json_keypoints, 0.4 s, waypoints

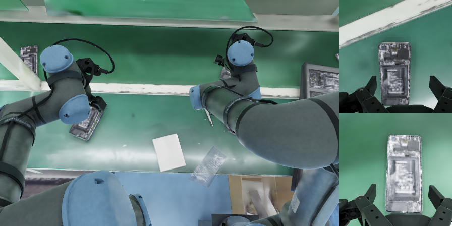R 652 -256 26, 40 -15 -91, -33 -94 1, 88. L 431 286 93, 0 0 -100, -33 -94 0, 88. Camera 79 0 958, 36 0 -93, 3 -100 1
{"right": {"points": [604.6, -238.9, 135.0, 670.3, -205.8, 26.0, 634.3, -307.2, 26.6]}, "left": {"points": [431.0, 286.2, 212.9, 413.3, 235.3, 92.9, 449.2, 336.8, 92.8]}}

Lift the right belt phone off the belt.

{"right": {"points": [603.0, -240.0, 125.9, 668.5, -207.2, 16.7, 632.3, -308.5, 17.6]}, "left": {"points": [431.0, 286.4, 213.1, 413.4, 235.4, 93.1, 449.2, 336.8, 93.0]}}
